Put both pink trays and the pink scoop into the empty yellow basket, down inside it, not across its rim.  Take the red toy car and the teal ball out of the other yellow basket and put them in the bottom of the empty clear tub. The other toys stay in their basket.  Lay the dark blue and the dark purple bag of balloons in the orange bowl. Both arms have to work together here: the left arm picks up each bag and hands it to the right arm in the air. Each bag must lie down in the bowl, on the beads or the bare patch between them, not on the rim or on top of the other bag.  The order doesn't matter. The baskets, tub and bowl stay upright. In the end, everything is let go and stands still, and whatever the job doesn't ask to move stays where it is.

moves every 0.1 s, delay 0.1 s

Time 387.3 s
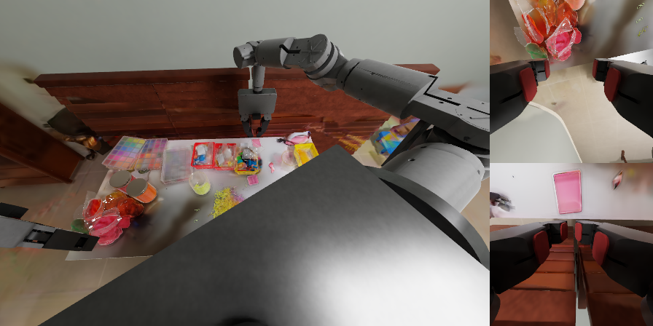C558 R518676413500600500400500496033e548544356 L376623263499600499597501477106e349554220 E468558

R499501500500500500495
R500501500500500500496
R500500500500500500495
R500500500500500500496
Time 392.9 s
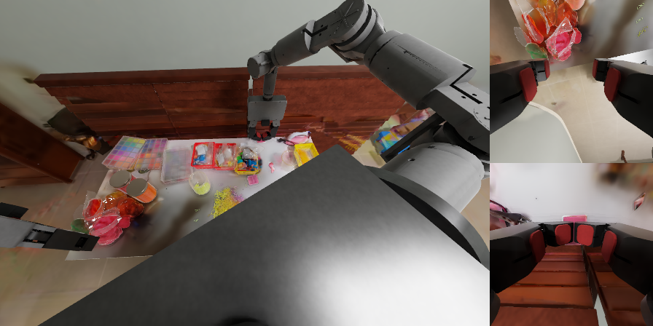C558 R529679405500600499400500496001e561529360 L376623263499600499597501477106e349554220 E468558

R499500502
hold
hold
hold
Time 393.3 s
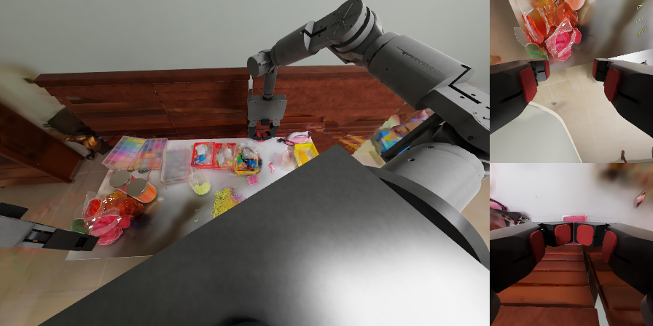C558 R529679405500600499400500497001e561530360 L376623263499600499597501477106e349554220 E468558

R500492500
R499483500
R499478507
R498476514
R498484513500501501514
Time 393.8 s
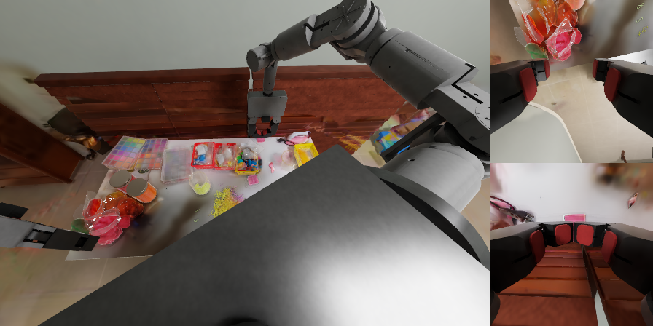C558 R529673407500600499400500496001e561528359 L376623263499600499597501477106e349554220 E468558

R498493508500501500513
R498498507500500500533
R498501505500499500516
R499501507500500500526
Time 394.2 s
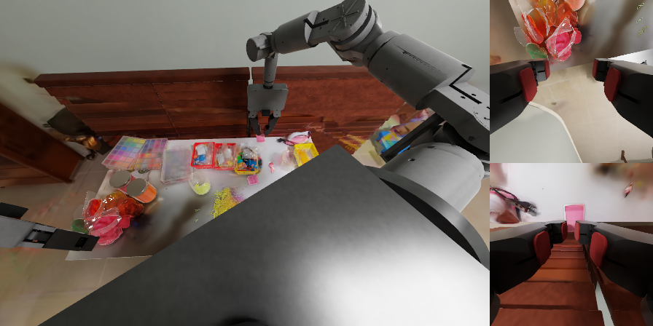C558 R529669411500600499400500497034e560529360 L376623263499600499597501477106e349554220 E468558

R498500507500500500540
R499501506500499500525
R499502506500499500537
R499506505500500500520
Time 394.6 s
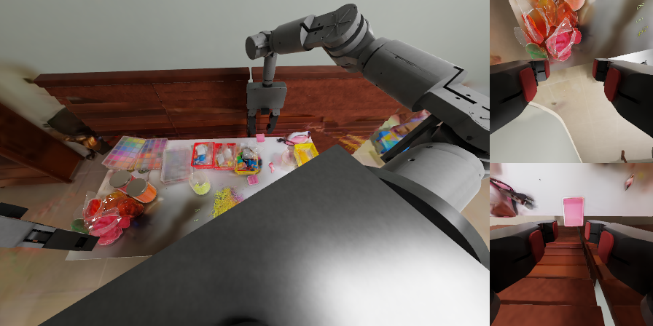C558 R528669414499600500400499497076e559532360 L376623263499600499597501477106e349554220 E468558

R499509503500500500516
R499514500500500500518
R500518499500500500520
R500513496
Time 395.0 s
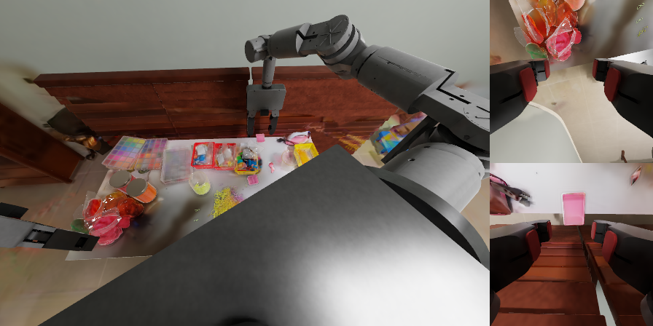C558 R528674416500600500400500496106e557537360 L376623263499600499597501477106e349554220 E468558

R500506493
R500502495
hold
hold
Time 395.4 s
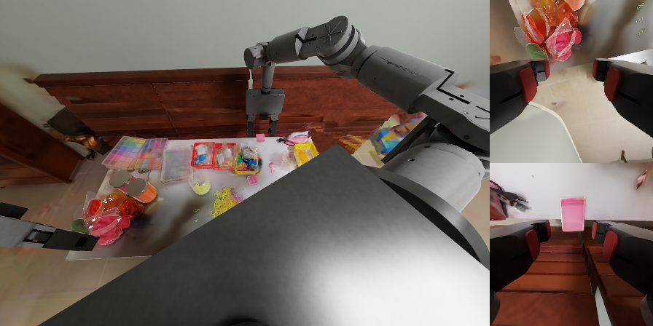C558 R528677413500600499400500496106e557537360 L376623263499600499597501477106e349554220 E468558

hold
R498500500
R497499500
R498500500500500500495
R499501500500500500495
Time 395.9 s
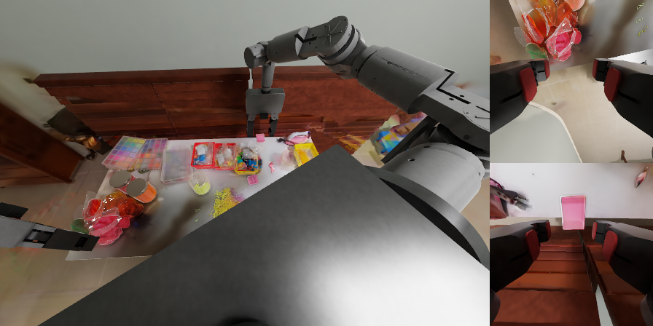C558 R528676414500600500400500496099e557537360 L376623263499600499597501477106e349554220 E468558

R500500500500500500495
R500500500500500500495
R500500500500500500495
R500500500500500500495
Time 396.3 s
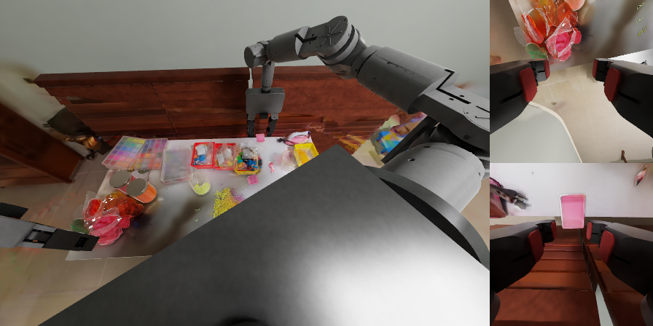C558 R527676414500600500400500496080e557537360 L376623263499600499597501477106e349554220 E468558

R500500500500500500495
R500500500500500500495
R500501500500500500495
R500501500500500500495
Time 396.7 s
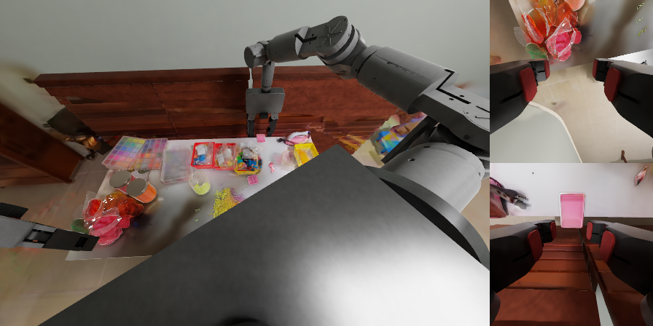C558 R528676414500600500400500496069e557537360 L376623263499600499597501477106e349554220 E468558

R500500500500500500495
R500500500500500500495
R500500500500500500495
R500501500500500500495
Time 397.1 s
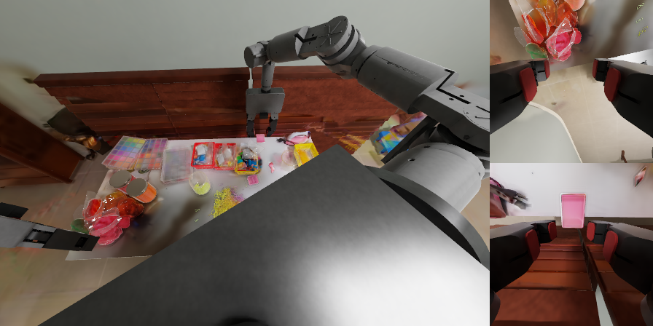C558 R527676414500600500400500496057e557537360 L376623263499600499597501477106e349554220 E468558

R500501500500500500495
R500500500500500500495
R500500500500500500495
R500501500500500500495
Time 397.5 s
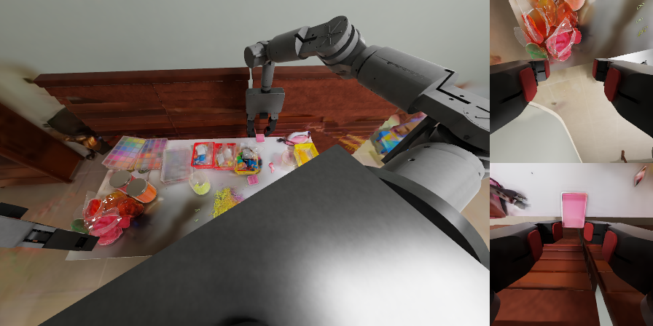C558 R527676414500600500400500496034e557537360 L376623263499600499597501477106e349554220 E468558

R500498500500500500495
R500495500500500500495
R500490498500500500495
R500485497500500500495
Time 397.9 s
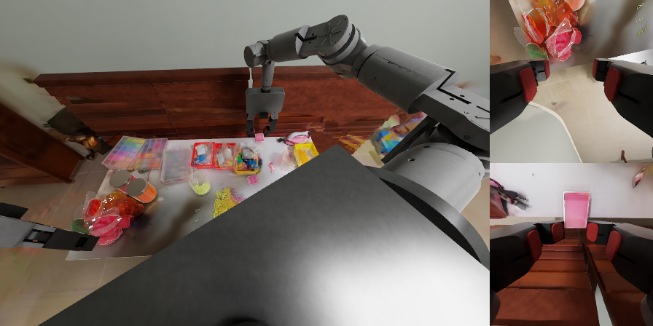C558 R527675414500600500400500496028e557535360 L376623263499600499597501477106e349554220 E468558

R500483488500500500509
R501483479
R501486478
R501487483
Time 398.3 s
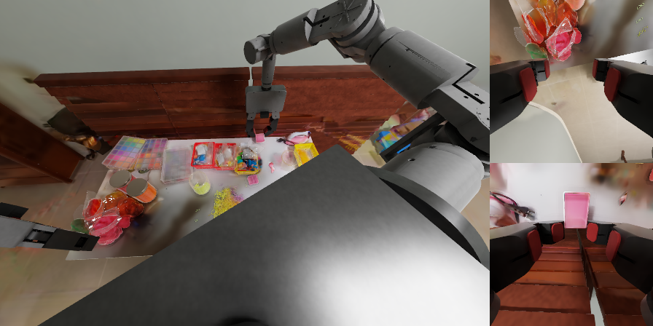C558 R527669407500600499400500495028e560526358 L376623263499600499597501477106e349554220 E468558

R500493491
R500498499
hold
hold
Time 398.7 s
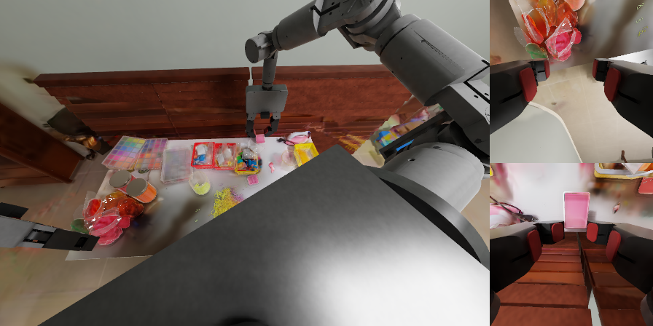C558 R527666403500600499400500495028e563519357 L376623263499600499597501477106e349554220 E468558

hold
R505491498500494502490
R510482497500488503490
R516473496500482504490
R521470494500479504490
R525474491501476505490
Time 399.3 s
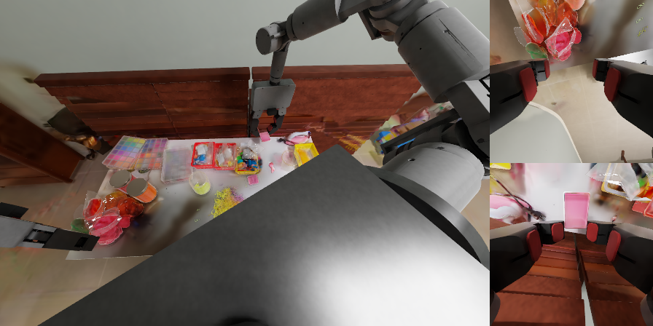C558 R532658401495600499403495475028e573513357 L376623263499600499597501477106e350554220 E468558

R527481487502475506490
R530488483502474506490
R532492482502473506490
R533495480503473506490
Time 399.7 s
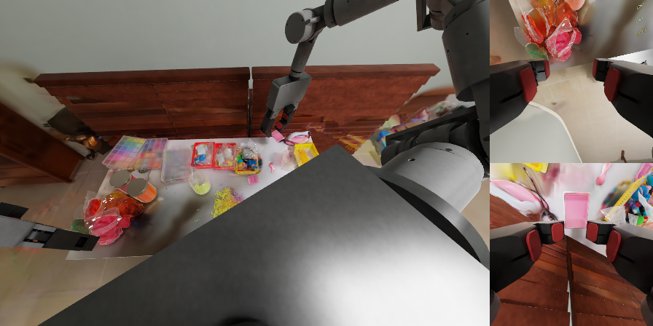C558 R544651395488599497420489441027e595504354 L376623263499600499597501477106e350554220 E468558

R533496480504474507490e556496482
R533496479504474507490e556500479
R532495479505474507490
R533496479505474507490
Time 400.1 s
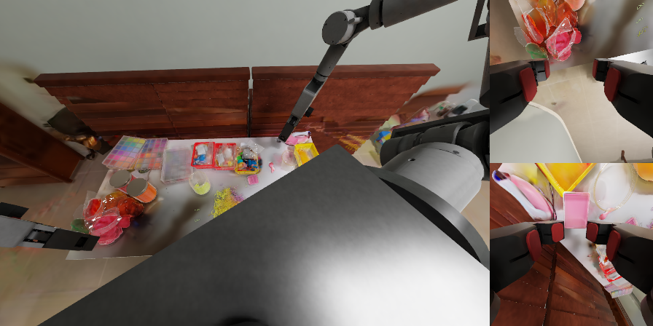C558 R558649386479598496451486414027e619504346 L377623263499600499597501477106e350554220 E468558

R532497479506474507490
R530500477506476506490
R528502476506477506490
R524505475506480506490
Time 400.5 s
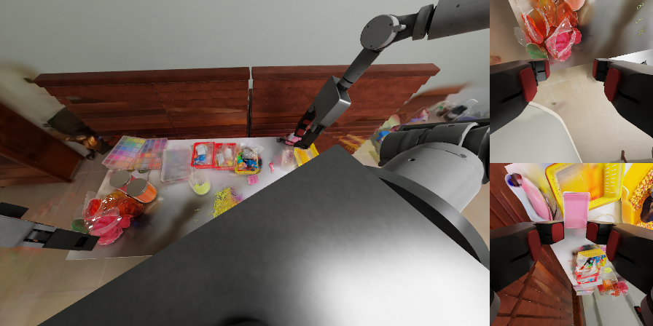C558 R571648377471596495487491401027e642513335 L377623263499600499597501477106e350554220 E468558

R520507474505482505490
R515507478504486504490e533543470
R512507482504489503490
R507505490502495502490
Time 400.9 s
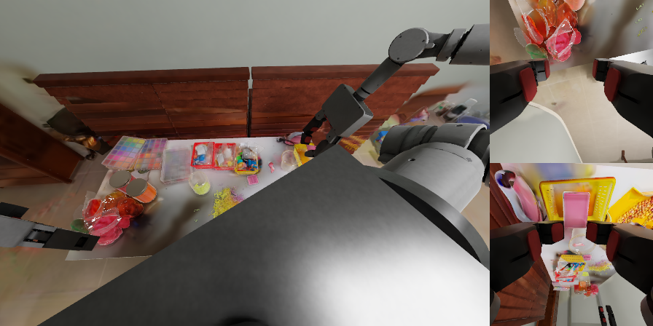C558 R579651367466594495511498401027e658528323 L377623263499600499597501477106e350554220 E468558

R502502497
hold
hold
hold
